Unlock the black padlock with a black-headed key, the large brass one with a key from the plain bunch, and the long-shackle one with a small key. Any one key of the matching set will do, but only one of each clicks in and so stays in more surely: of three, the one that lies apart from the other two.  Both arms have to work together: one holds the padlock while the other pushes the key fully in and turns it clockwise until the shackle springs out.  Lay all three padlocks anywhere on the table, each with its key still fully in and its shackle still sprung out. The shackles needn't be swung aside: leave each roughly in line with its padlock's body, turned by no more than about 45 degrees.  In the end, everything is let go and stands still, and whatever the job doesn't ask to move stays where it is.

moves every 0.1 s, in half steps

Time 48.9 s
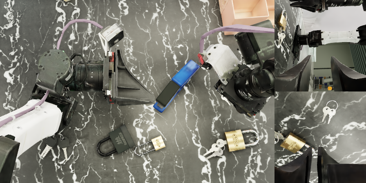C576 R555675285486599508566503575010 L506651284600499497499400498030

R488512551517542506500 L500534465490524503500
R486514543518530508500 L500532472490520503500
R489518532516522507500 L500532477490516503500
R491520524513518506500 L501532481489514504500
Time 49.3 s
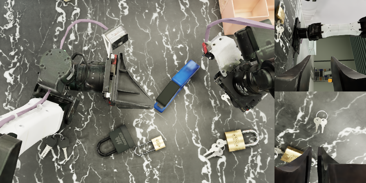C576 R554678289486598514575501566010 L505652282600499490499400497030

R491516524512516505500 L501532481489512504500
R491512524512514505500 L502532483489512504500
R491512524512512505500 L502532483489512504500
R491512521512512505500 L503532485489512504500
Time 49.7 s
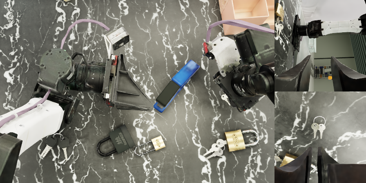C576 R554682289486597517578500563010 L505652281599499488499400497030

R491508521509510504500 L503532485489510504500
R490502519509510504500 L502534487487508505500
R490496519507508505500 L503534489487508505500
R493494516507506505500 L503534489487506505500
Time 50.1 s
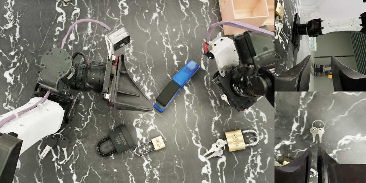C576 R554683290486597519579499561010 L505652281599499486499400497030

R494494513506506503500 L503534489487506505500
R494494513506506503500 L502530492489506504500
R493492511505504501500 L500520493490504503500
R495494507 L500510496494502501500
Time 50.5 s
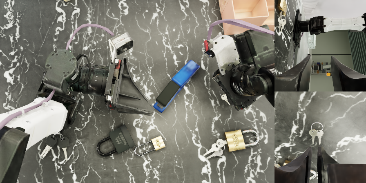C576 R554683291485597521580499560010 L505656280599500484501400501030

R497494506
R496494505
R497494502
R497494502
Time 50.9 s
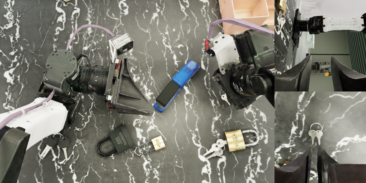C576 R554683292486597521581499559010 L505656279599500484501400503030

R497494502
R497494502
R498494504
R498494504
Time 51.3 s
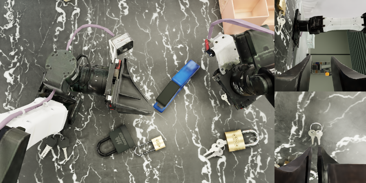C576 R554683292486597521581499559010 L505655279599500484500400502030

R499494503
R499494503
R499494503
R499496503
R499496503
R499496503
R499496503
hold
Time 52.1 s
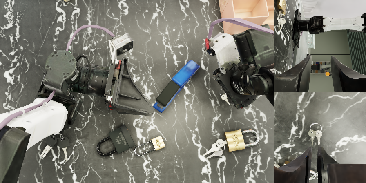C576 R554682292486596522581499559010 L505656279599500484500400502030

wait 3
R503506501497502499500
R505510501
R506516503495502499500
R505522501492502498500
R508526502490504499500
